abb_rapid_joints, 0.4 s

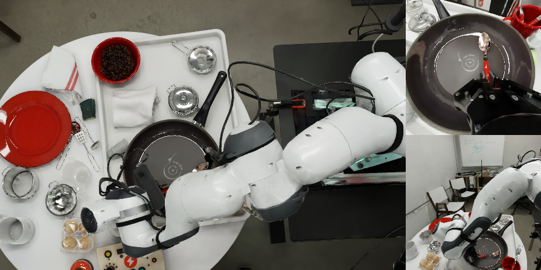R joints 26 77 -20 -65 13 102 -18, 546 89 29, -55 -27 -79, -44 90 1, 16. Camera 444 244 1497, -2 -22 -98, -100 8 0
MoveAbsJ [26.0,77.0,-20.1,-64.8,12.8,102.4,-18.4], vmax, fine, tool0;
g_MoveTo 16.1;

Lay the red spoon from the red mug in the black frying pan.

MoveAbsJ [25.7,76.8,-19.8,-64.5,12.3,101.5,-18.2], vmax, fine, tool0;
g_MoveTo 0.6;
